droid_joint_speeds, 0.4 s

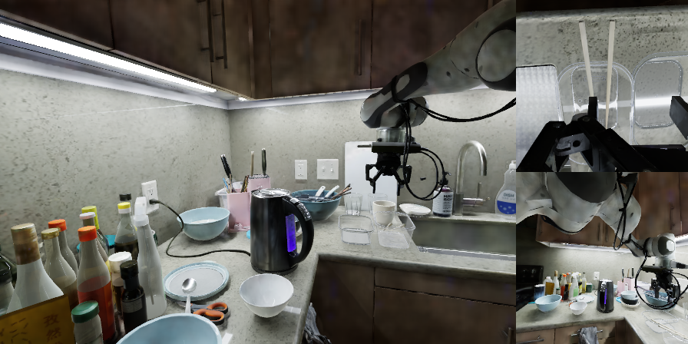R joints -28 34 -8 -76 9 109 21, 603 -393 202, 1 5 -100, 85 53 4, 70. Camera 173 464 419, 80 -58 -15, -59 -81 -4

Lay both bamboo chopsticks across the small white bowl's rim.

[-0.01, 0.00, 0.01, 0.00, 0.00, 0.00, 0.00, 0.20]
